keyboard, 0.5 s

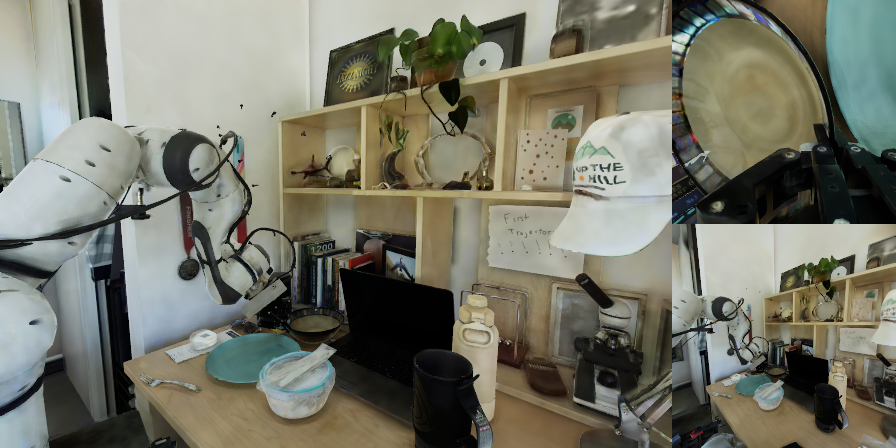R -154 460 996, 53 82 20, -77 57 -29, 6. Camera 504, 0 12 99, 100 0 0

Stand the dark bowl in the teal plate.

> a3 r40 s4 x6
